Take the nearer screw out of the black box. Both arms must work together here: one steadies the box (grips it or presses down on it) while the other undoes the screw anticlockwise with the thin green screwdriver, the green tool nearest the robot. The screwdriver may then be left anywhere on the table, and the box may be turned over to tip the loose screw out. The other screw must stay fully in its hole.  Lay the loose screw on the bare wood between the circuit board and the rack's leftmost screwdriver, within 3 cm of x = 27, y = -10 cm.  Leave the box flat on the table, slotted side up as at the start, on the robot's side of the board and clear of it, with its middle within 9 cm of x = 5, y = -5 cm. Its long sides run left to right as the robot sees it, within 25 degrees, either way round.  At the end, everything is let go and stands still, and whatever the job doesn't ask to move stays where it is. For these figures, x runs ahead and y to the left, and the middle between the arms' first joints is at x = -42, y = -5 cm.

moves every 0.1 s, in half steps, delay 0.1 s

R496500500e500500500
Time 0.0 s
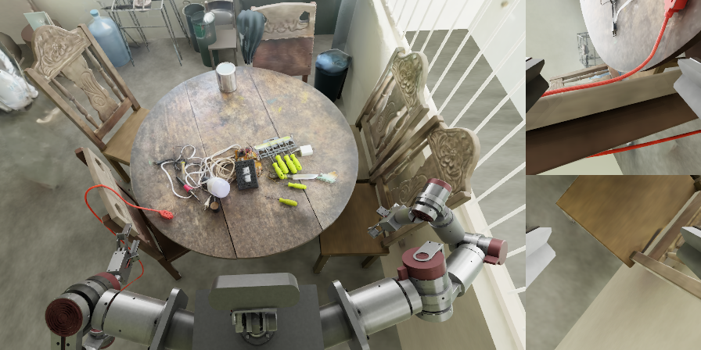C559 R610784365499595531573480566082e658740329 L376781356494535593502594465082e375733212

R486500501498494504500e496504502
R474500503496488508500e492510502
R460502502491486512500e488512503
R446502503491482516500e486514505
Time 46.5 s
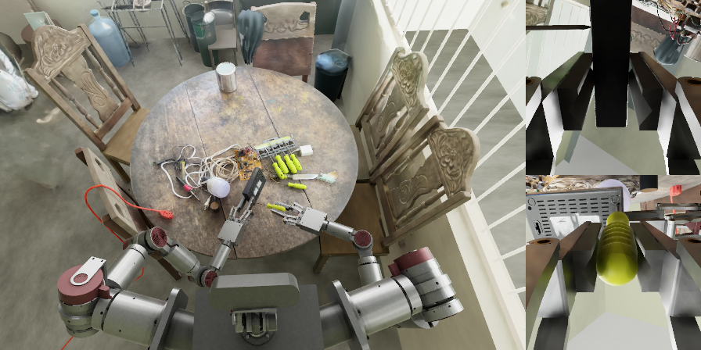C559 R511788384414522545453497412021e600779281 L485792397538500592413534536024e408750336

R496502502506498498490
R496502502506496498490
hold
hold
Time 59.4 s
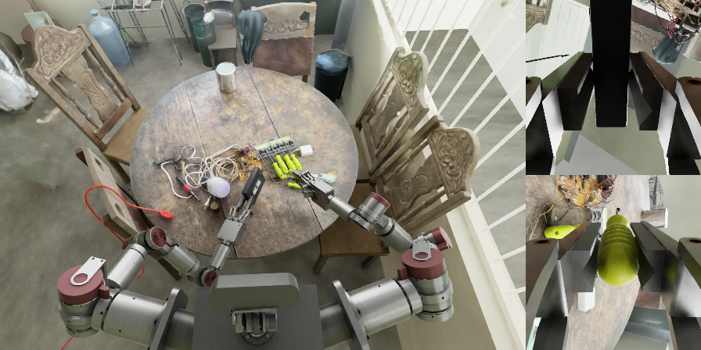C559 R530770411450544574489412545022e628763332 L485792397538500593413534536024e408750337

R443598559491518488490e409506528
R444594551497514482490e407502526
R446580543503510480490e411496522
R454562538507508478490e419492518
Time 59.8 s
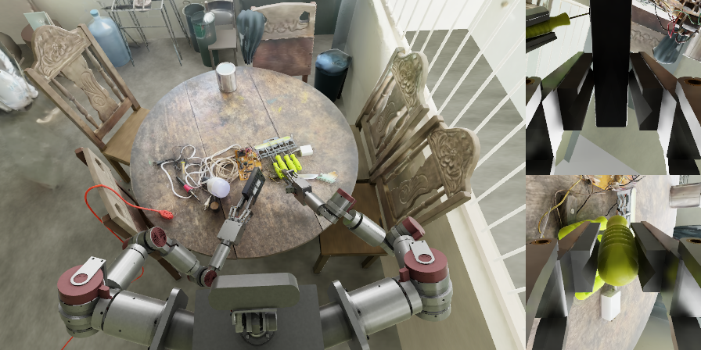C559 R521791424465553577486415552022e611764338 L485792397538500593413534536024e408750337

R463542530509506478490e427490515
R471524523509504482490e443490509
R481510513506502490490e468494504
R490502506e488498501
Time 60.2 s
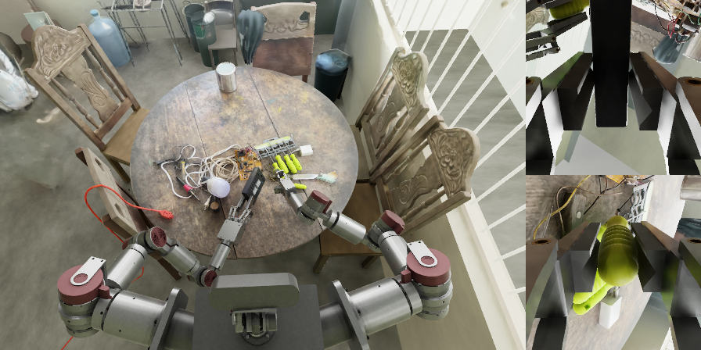C559 R515800430476553581477415548022e598763340 L485792397538500593413534536024e408750337

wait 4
R500502498
R502504500
R500504500
R500506500
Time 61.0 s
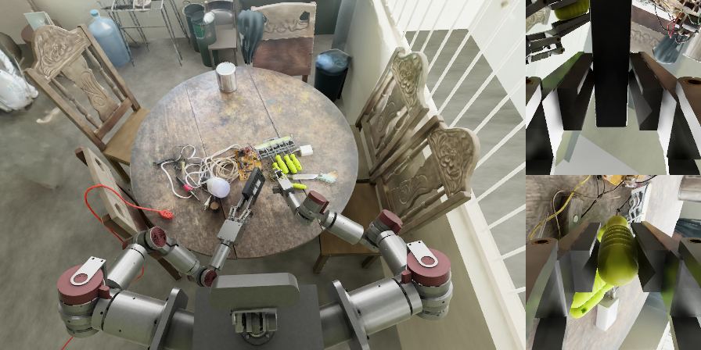C559 R514800430476552582477415547022e597763340 L485792397538500593413534536024e408750337

R500506500e497510486
R500504500e497512484
R500508498
R500506498
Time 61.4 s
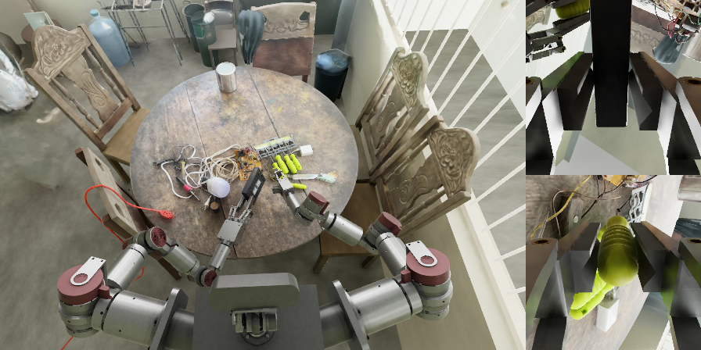C559 R514801431476552582477415547022e596764339 L485792397538500593413534536024e408750337

R500504498
R500504500
R500506500
R500506500
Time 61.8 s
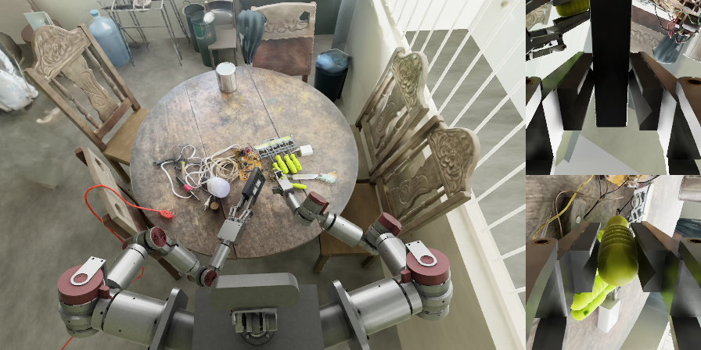C559 R514801431476552582477415547022e596764338 L485792397538500593413534536024e408750337

R500506500
R500506500e497508488
R500506498e497510486
R500506498
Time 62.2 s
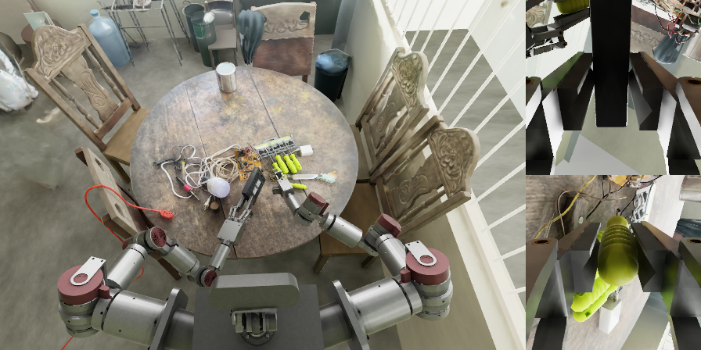C559 R514803431476552582477415547022e596765337 L485792397538500593413534536024e408750337

R500504498
R502504500
R500506500
R500506500
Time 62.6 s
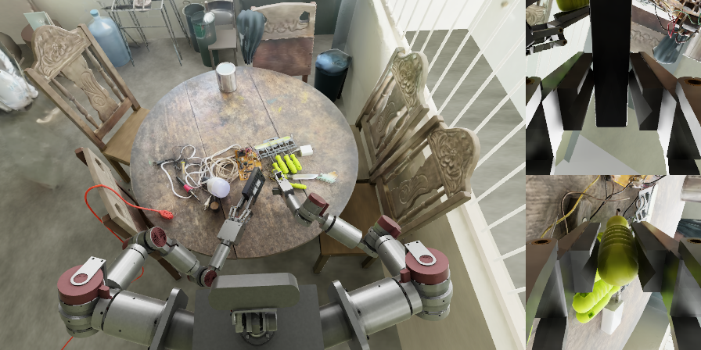C559 R514803431476552582477415547022e596766336 L485792397538500593413534536024e408750337

R500504500
R500504500
R500504500
R500506500
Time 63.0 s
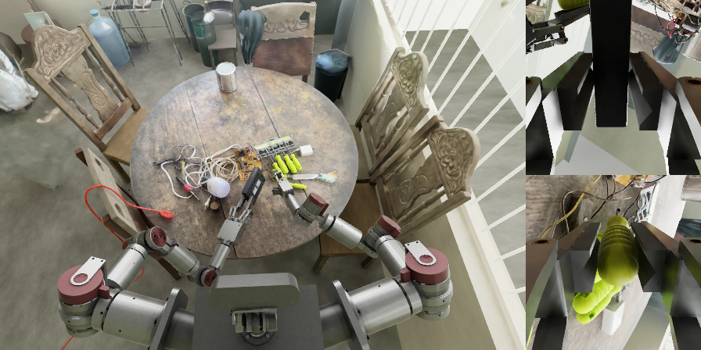C559 R514804431476552582477415547022e596766336 L485792397538500593413534536024e408750337

R500506500
R500506498
hold
R500504500
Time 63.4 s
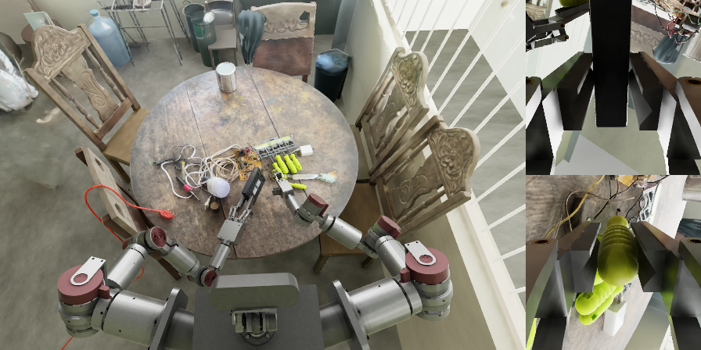C559 R514805431476552582477415547022e596766336 L485792397538500593413534536024e408750337

R500504500
R500504500
R500504500
R500506500
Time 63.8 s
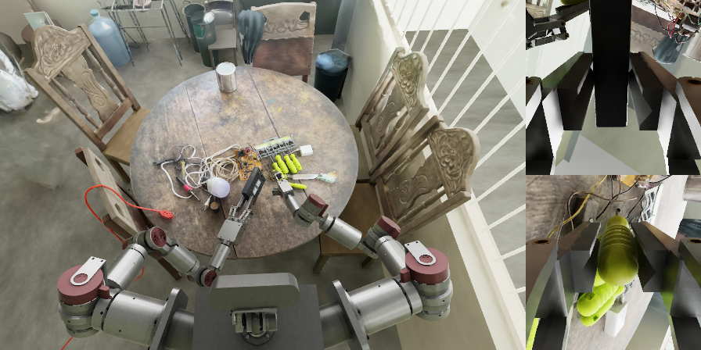C559 R514806431476552582477415547022e596766336 L485792397538500593413534536024e408750337

R500506498
R500506498
R500506500
R502504500
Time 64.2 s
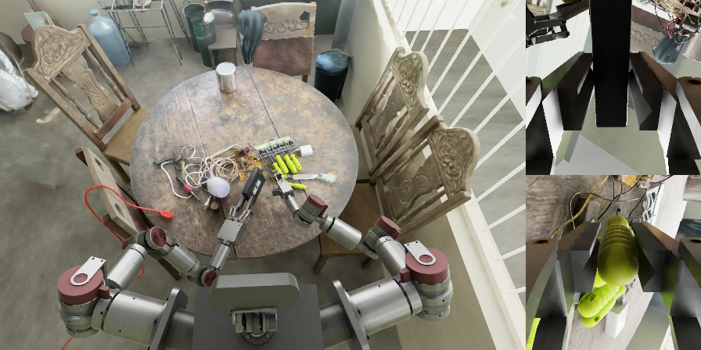C559 R514806431476551582477414546022e596766335 L485792397538500593413534536024e408750337

R502504500
R502506500
R500506498
R500506498
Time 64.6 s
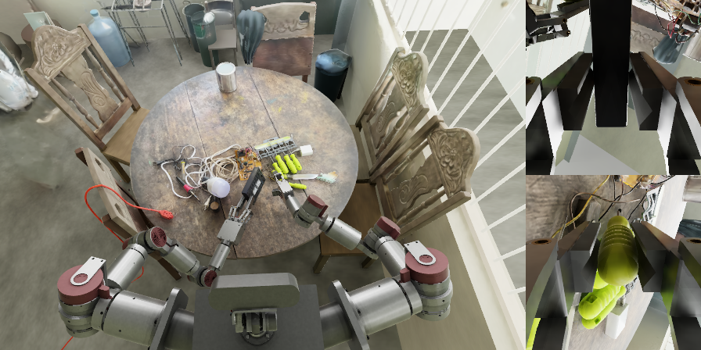C559 R514807431475551582477414546022e596767335 L485792397538500593413534536024e408750337

R500504500
R500506500
R502508498
R500500500
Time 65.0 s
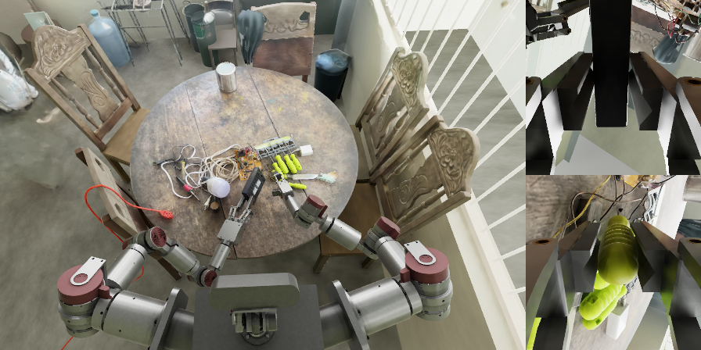C559 R514807431476551583477414546021e596767335 L485792397538500593413534536024e408750337

hold
hold
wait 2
R502494498
R502486496
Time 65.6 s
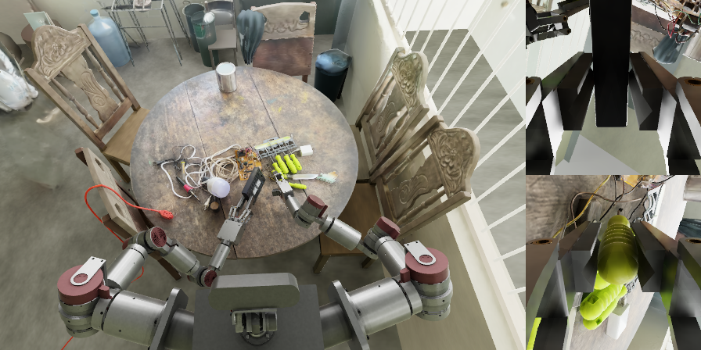C559 R514807431476551583477414546021e596767335 L485792397538500593413534536024e408750337

R507464488
R509446482
R513432477
R515426473
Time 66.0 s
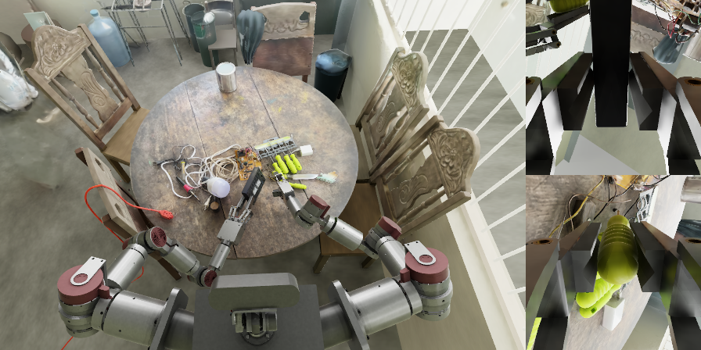C559 R515800427476552582476415547021e596766336 L485792397538500593413534536024e408750337

R511456484
R504486496
hold
hold
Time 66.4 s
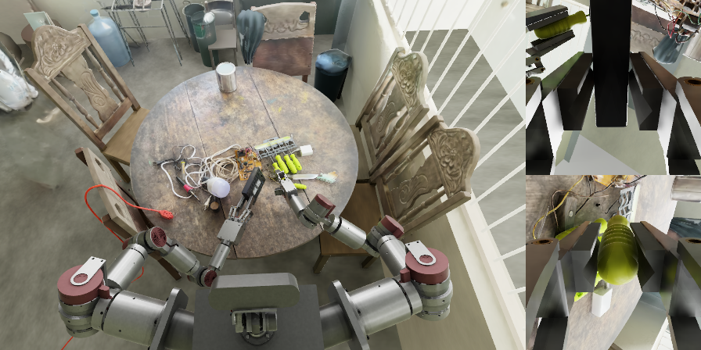C559 R516792424475552582477415547021e598766337 L485792397538500593413534536024e408750337

hold
R510504494498500510490 L498502500490504496490
R519506487493502520490 L498504498482508493490
R518508491493502514490 L496498504488504495490
R518506491493500514490 L496498504488504495490
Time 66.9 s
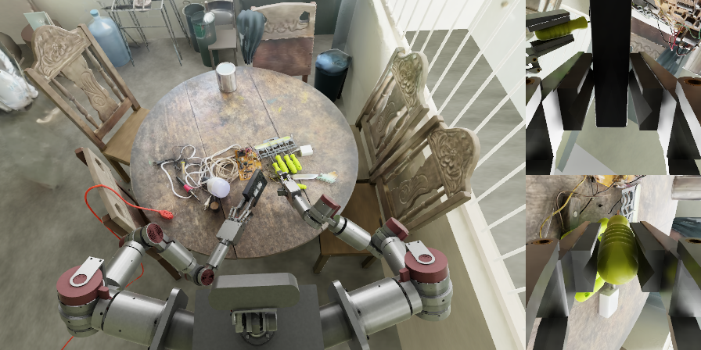C559 R518793423472552581483415549021e602767335 L485792396541506591415539536024e405748339

R521506487491500520490 L498502498480508491490
R518508491493502512490 L496500502488506493490
R518508491493502514490 L494500504488504495490
R519506487491502522490 L496504500482508493490
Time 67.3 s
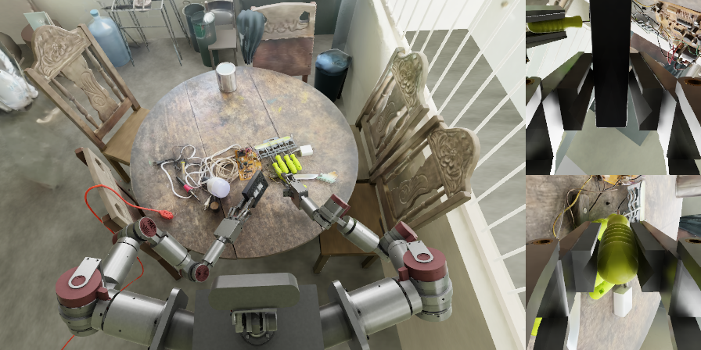C559 R521794421467553578493416554021e609768333 L485793396546513588419547535024e399744343

R518506491495502512490 L496498504488504495490
R518506491495502512490 L494498504488504495490
R521506487491502520490 L498502500480508491490
R518508491493500514490 L496500502488506495490
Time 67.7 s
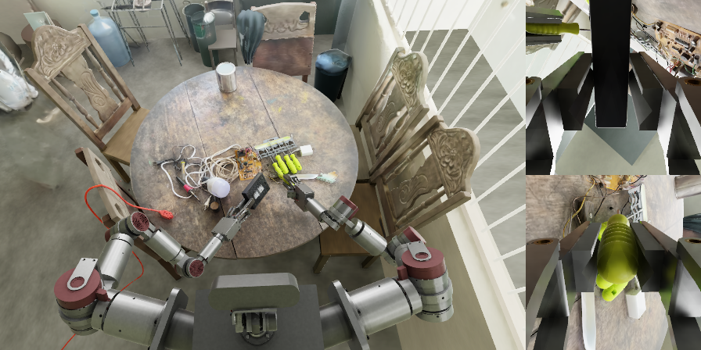C559 R524794418461552576504418558021e615770329 L485794395551521583423555533024e394740346

R518506491493500514490 L494498504488504495490
R521506485491502520490 L496502498482508491490
R518508491495502514490 L496498504488504495490
R518508491495502514490 L496498504488504495490
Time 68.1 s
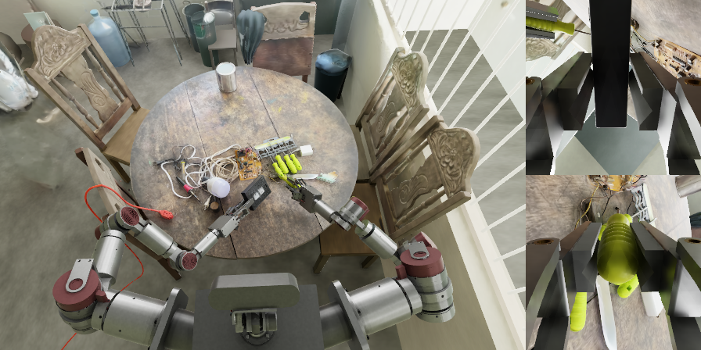C559 R528795416455551574514423562021e623770325 L484794395555527579427562530024e387735348

R521506485491502520490 L498502498482508491490
R517506489493500512490 L494500502488506495490
R518508491493500512490 L494498504488506495490
R521506487491502520490 L498502500482508493490
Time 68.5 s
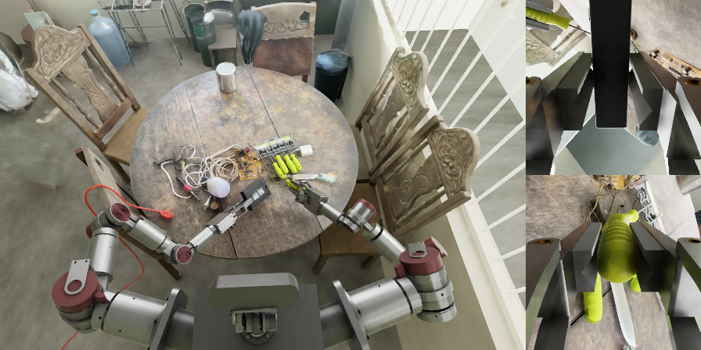C559 R530796414450549572523428565020e630770321 L484795394560533573431568526024e381730349

R518506491493502514490 L496500504488504495490
R518508491495502514490 L496498502488504495490
R519506487493502522490 L498502498482508491490
R517508489493500512490 L496498504488504495490
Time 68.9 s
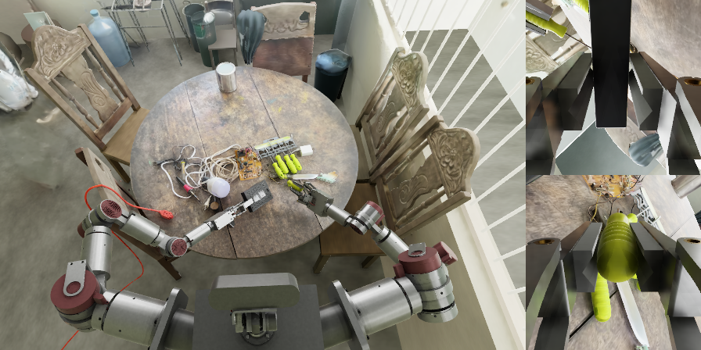C559 R533796411444545570532434568020e636769316 L485795393566538565436574521024e375726350

R519508489493500512490 L494498504488504495490
R521504487491502520490 L498500500482508491490
R518508491493502514490 L494500502490506496490
R519508489493502514490 L494500502490506496490
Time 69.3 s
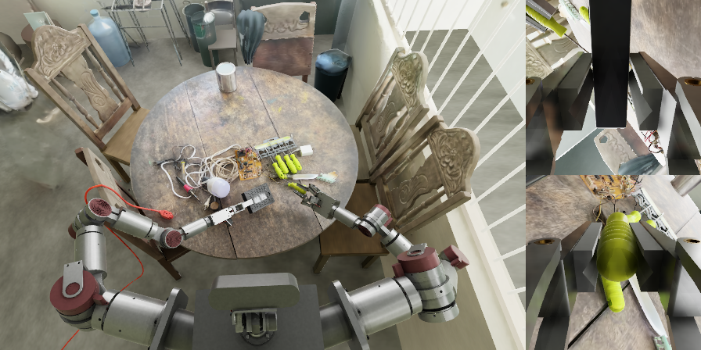C559 R536796409440542568540442571020e643766312 L484796393570541558441579516024e369723349

R521506485491502520490 L498502498480508493490
R516506491493500512490 L496502502488506495490
R518506491495500514490 L496498504490506496490
R521504487493502522490 L498500498482508493490
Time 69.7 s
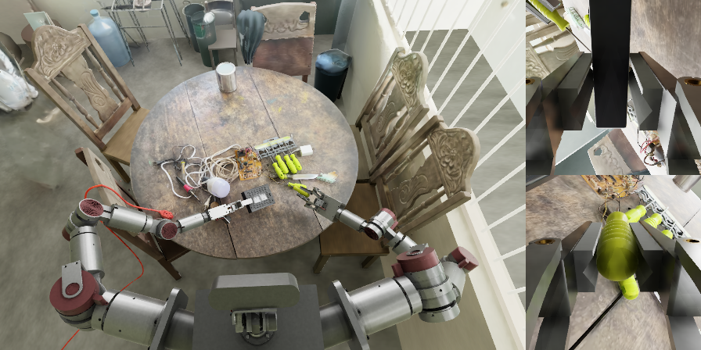C559 R539798406435538566546451574020e649763310 L484795393575543550445583510024e364722348

R518506493493502514490 L496502500488506495490
R518506493493502512490 L494504500490506496490
R521504487491502520490 L496504496482508493490
R516504493495500514490 L494508498490506498490
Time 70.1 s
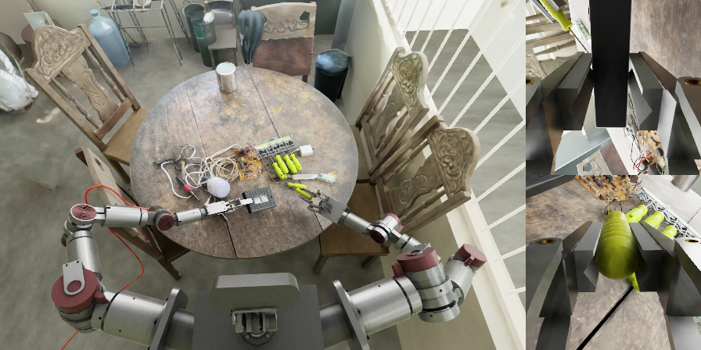C559 R543799403431534565553462576019e655758309 L485794392580544541451587503024e359725344

R520502497495502512490 L492514496492502502490
R510498496498502508490 L498506496488504495490
R516502495498500510490 L498504498486508491490e496630416
R510502494496500510490e517472523 L497520486480504491490e503592438
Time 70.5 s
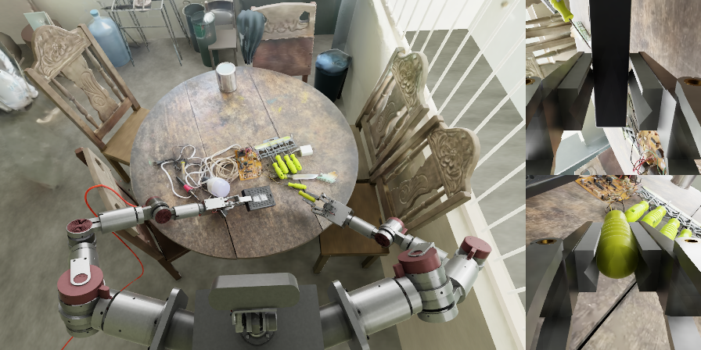C559 R545801401429530564556470577019e660752313 L483794394581546537450586503024e355736336

R518498501498500510490 L503518482478502491490
R518502491495502516490 L502514490484506495490
R514500495500500508490e508490500 L500506496488502497490
R512502493500500508490 L502510496492500500490
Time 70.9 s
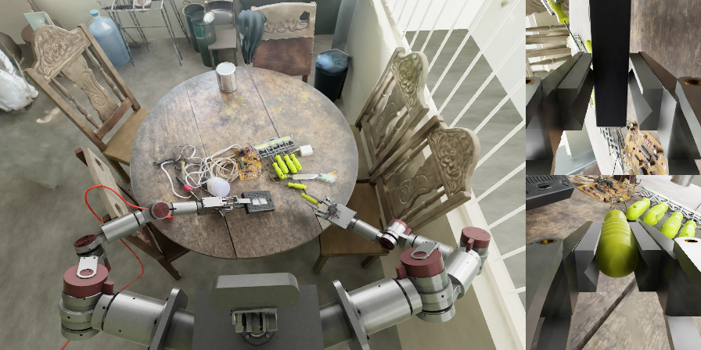C559 R548801399427526563559479578019e663747317 L483798392584546529454588493024e356748329

R519510487498500510490 L500518498492500502490
R514510491496500506490 L500512500494500502490
R512506495498500506490 L500510500496502502490
R517510489498500510490e503506484 L500516500494502502490
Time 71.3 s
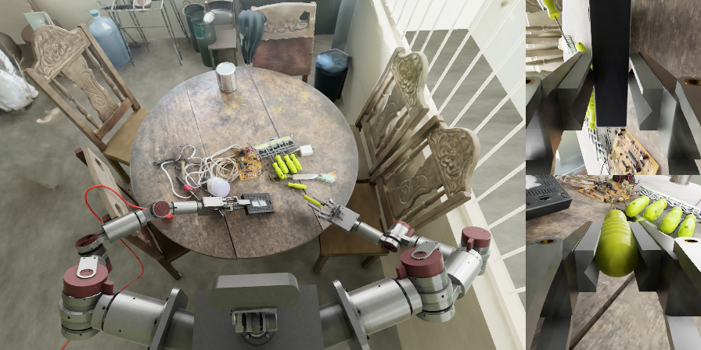C559 R551803398426523563561484578019e664746316 L482801392583549527453587489024e358749330

R512508491e501510480 L502512498
R513512489500500502490 L500516498498500504514
R517514487498500506490 L496526498498500506508
R512510491 L496520498500500504506
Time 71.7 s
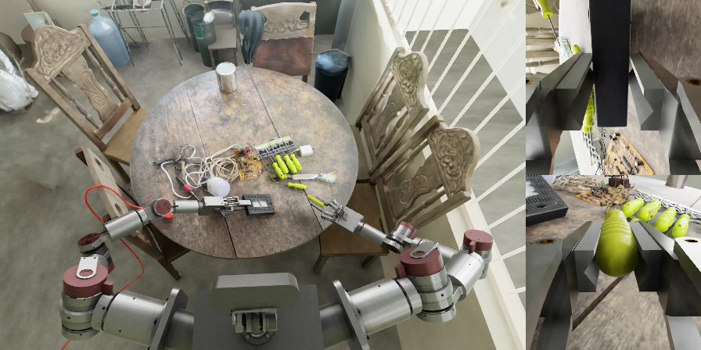C559 R555803397425520563562487577019e665746314 L483803392583550525452586486028e359749330

R512508491498500504490 L496518498500500502506
R517512487496502508490e499510476 L494526496498500504506
R510510490e499514474 L496518498
R511514486500500504490 L498518498500500504507
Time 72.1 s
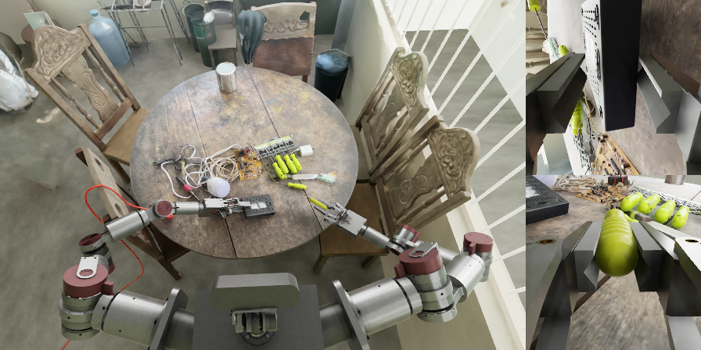C559 R558806395425518563563492577019e665747311 L482807392581553525450585485037e360749330

R517514485498500508490 L496526498500500506507
R512508491 L496518498498500504505
R510510490498500504490 L490508498
R517512487498500506490e497514474 L484508495
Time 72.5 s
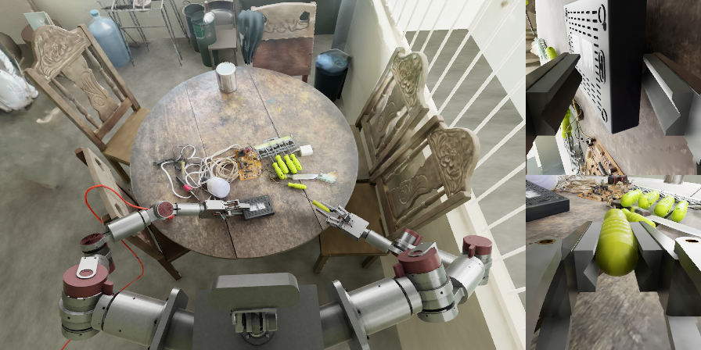C559 R561808393424516563563495577019e665748309 L481811391580555525447583485044e360749331

R510510490e495514472 L488506497
R509516488498500502490 L484504495e488492499
R511520486498500506490 L478502493e480490495
R508520492 L472502495
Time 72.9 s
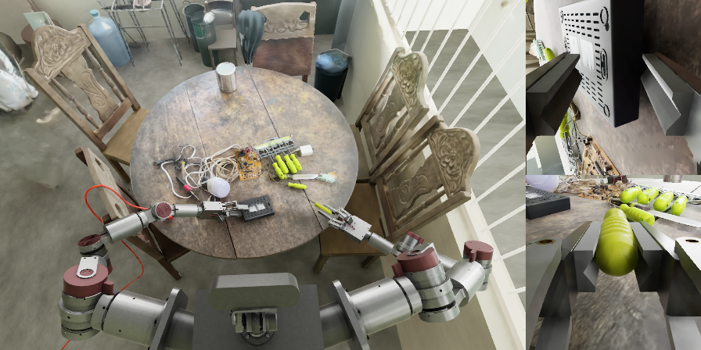C559 R563810391424514563564499577019e664751305 L478812390580555524447583485044e358749329

R502524494 L472502493
R498520498e487520483 L476492495
R498518498e487520481 L482482495
R500518496 L484476497
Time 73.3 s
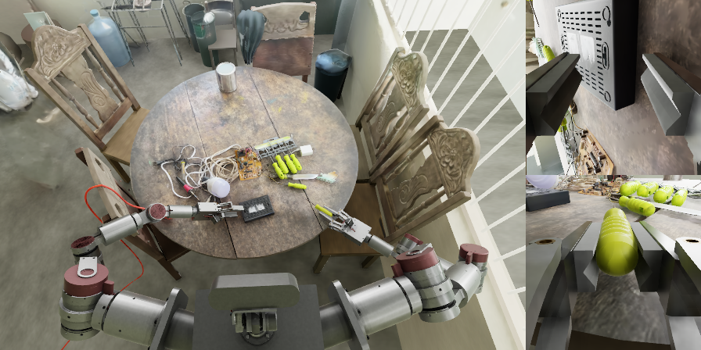C559 R564814391423513563564500577019e662754304 L474811389580555524447583484044e354748328

R498510498498500500514 L488474499
R498502498498500500506 L492474502
L494472502
L494470500
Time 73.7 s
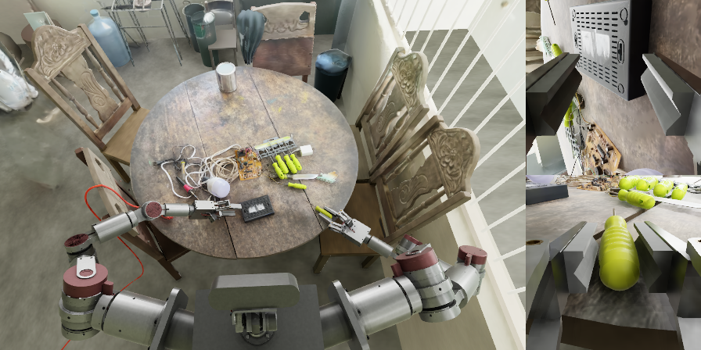C559 R564816390424514563564500577026e661755303 L472805388580555524448584483044e351744328

Re494506490 L492472500
Re494508490 L494482502
R500502498500498500517 L494482502
R500500500500500500517 L494476498
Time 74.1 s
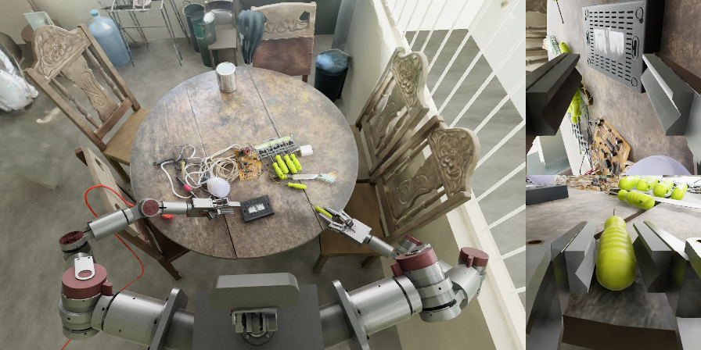C559 R564816390423514563563500577028e661756302 L471800388580555524448584484044e349740329

R500498504502500500511 L494472500
L494472500
L494472500
L494482502
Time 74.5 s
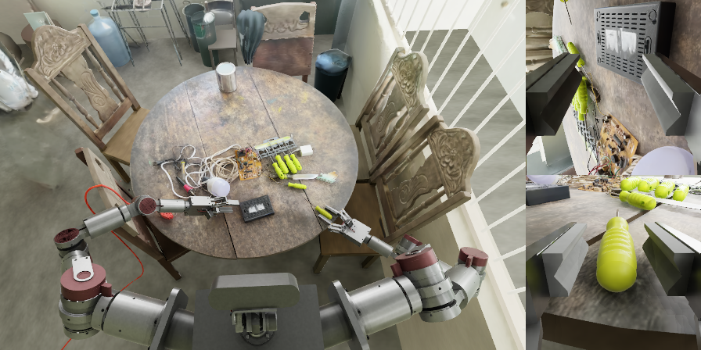C559 R564816390423513563563500577041e661756302 L470795388580555524448584483044e347737330

R500488500 L496494502
R500476500
R500472500
R504484500
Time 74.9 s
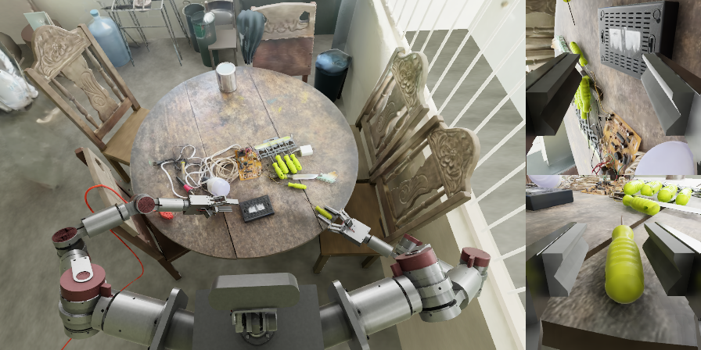C559 R563813390423513562563500578041e662754302 L470793388580555524447584484044e346736330

R504484500498500498500
R504478498496500496500
R504476498
R504480500498500496500
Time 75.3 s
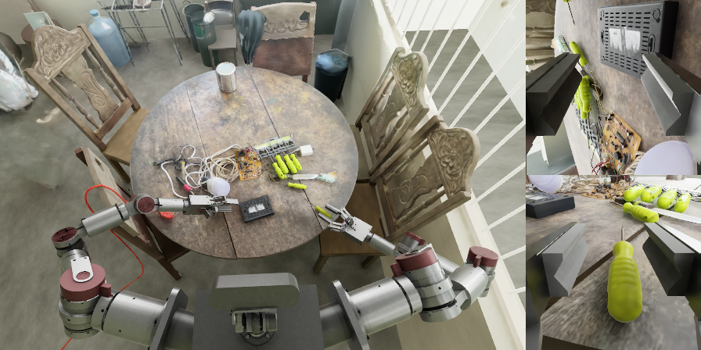C559 R563809389423515562563500578041e665751301 L470793388580555524447584484044e346736330

R504484500496500496493
R506484498496500494493
R506484498496500494495
R506484500
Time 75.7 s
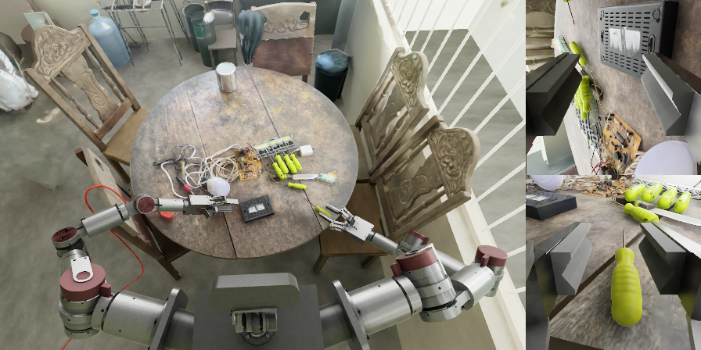C559 R564806388424520561563501578036e668746301 L470793388580555524447584484044e346736330

R504486500498500496500
R504488500496500496500
R504490500
R504490500500500496491
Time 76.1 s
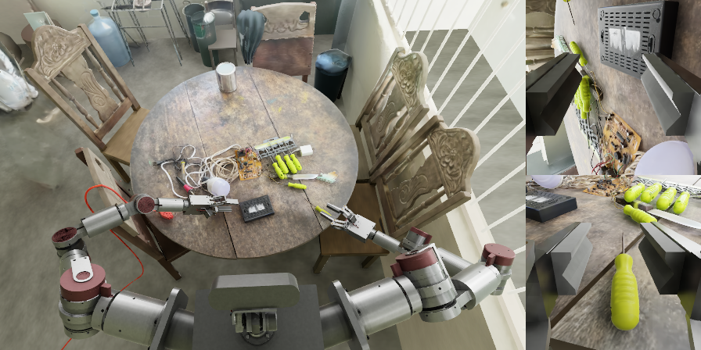C559 R565803388424523561563501578035e671742301 L470793388580555524447584484044e346736330

R502492500498502496491
R502492500498502498494
R502492500498500498500
R504494500
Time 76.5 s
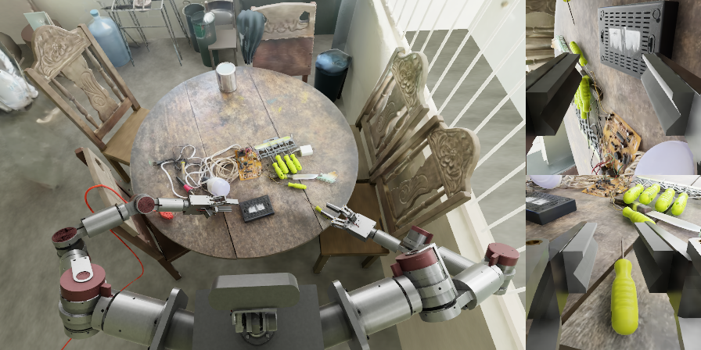C559 R565802388425526561563501577027e672740301 L470793388580555524447584484044e346736330

R504492502
R502494500498500498500
R502496500
R502494504
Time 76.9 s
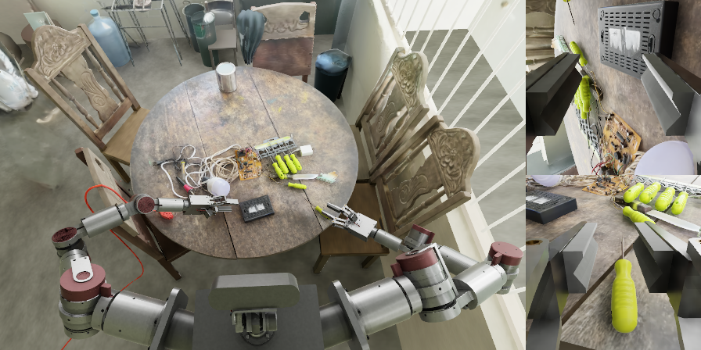C559 R565800387425527561563501578027e673738302 L470793388580555524447584484044e346736330

R502494502500500498500
R502494500
R502494500
R502496500498500498500
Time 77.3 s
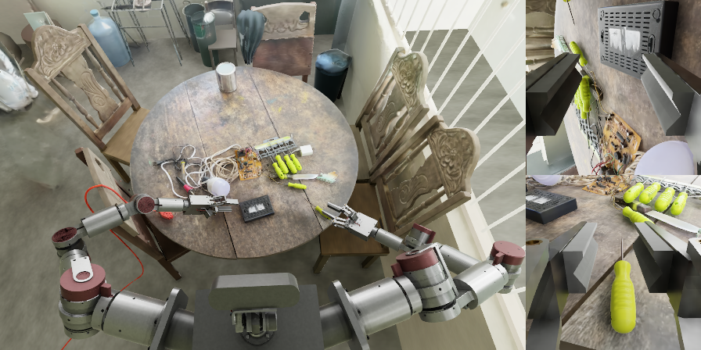C559 R565800387425528560563500578027e674736302 L470793388580555524447584484044e346736330

R502496502
R502492504
R502494502500500498500
R502496500
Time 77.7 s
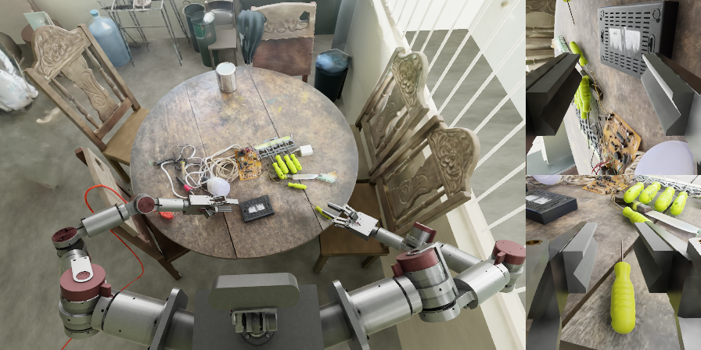C559 R565799387426530560563500578027e674735302 L470793388580555524447584484044e346736330

hold
hold
hold
hold
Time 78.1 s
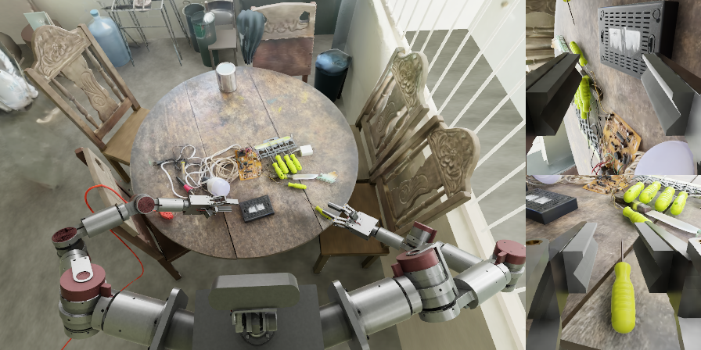C559 R565798387426530560563500578027e674734303 L470793388580555524447584484044e346736330

hold
hold
hold
hold
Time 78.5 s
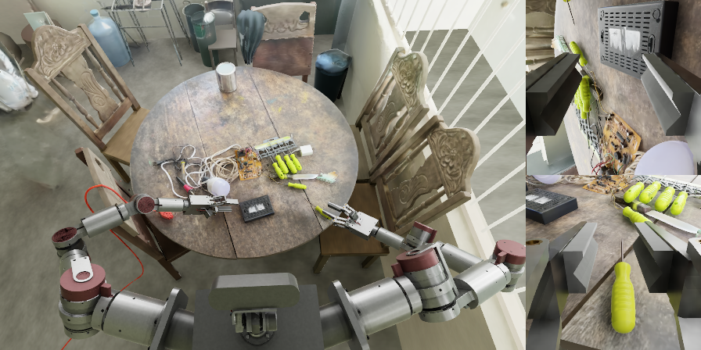C559 R565798387426530560563500578027e674734303 L470793388580555524447584484044e346736330

hold
hold
hold
hold
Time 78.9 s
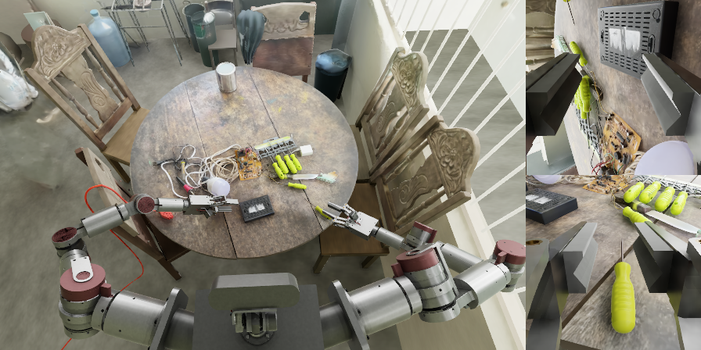C559 R565798387426530560563500578027e674734303 L470793388580555524447584484044e346736330

hold
hold
hold
hold
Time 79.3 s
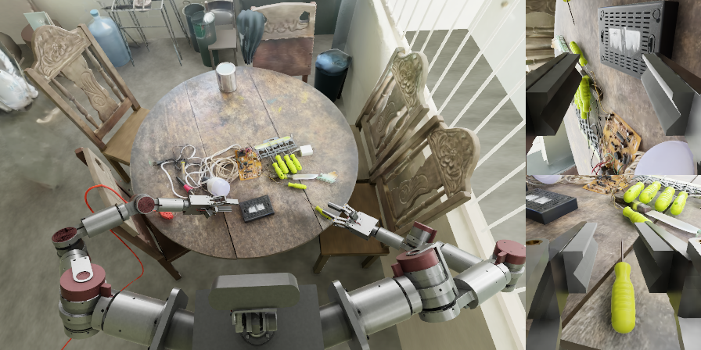C559 R565798387426530560563500578027e674734303 L470793388580555524447584484044e346736330

done
